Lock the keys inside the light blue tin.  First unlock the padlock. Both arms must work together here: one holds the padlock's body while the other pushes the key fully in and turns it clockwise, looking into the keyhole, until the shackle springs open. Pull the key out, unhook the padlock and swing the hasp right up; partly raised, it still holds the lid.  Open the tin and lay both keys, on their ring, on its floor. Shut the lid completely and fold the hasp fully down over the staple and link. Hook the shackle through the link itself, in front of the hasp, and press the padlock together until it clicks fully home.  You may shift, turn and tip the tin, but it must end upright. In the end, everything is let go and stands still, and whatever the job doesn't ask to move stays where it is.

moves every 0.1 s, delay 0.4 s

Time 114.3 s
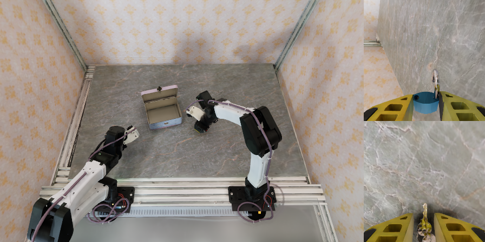C560 R519736375474596513554504584016 L423717361480560577537578449023

R496494508505501500500
R496494508505501500500
R496494508505500500500
R496494507504500501500
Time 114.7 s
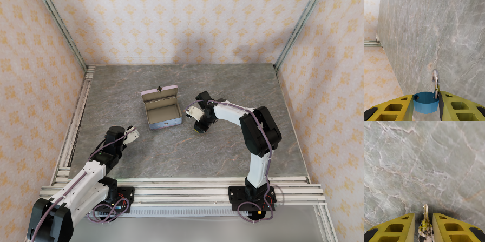C560 R518736375474596512554504584015 L423717361480560577537578449023

R496494507504500501500
R496494507504500501500
R496494507504500501500
R497495506503500501500
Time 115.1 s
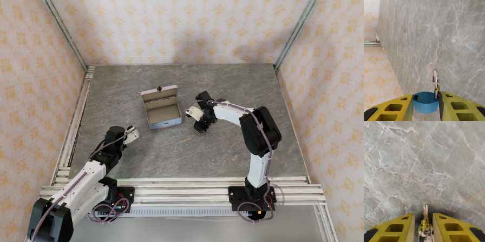C560 R518736375475596513554503584015 L423717361480560577537578449023

R498495505
R499496503
R499496503
R499496502
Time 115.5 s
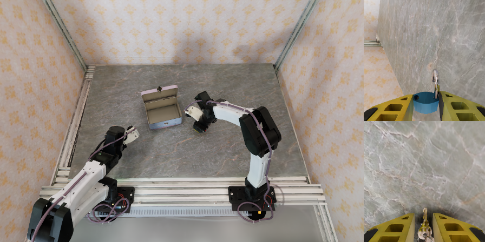C560 R517736375474596515554502584015 L423717361480560577537578449023

R499497501
R500498500
hold
hold
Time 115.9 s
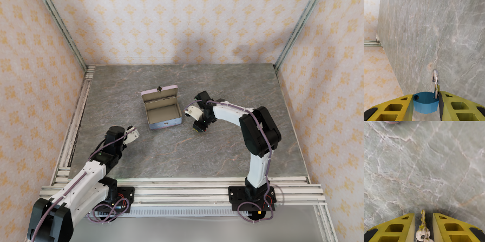C560 R517736376474595516554501584015 L423717361480560577537578449023

R500500500
R500502499
R500503499
R500505499
R501505498
R501505497
R502506496
R502506496
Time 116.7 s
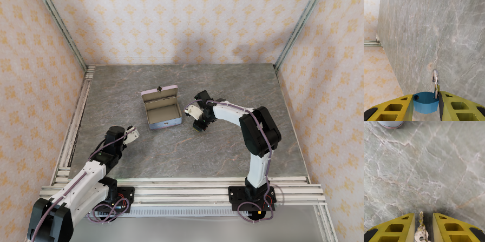C560 R517735377474595517554500584015 L423717361480560577537578449023

R502506496
R502506495
R502506495
R502505496
R501503497
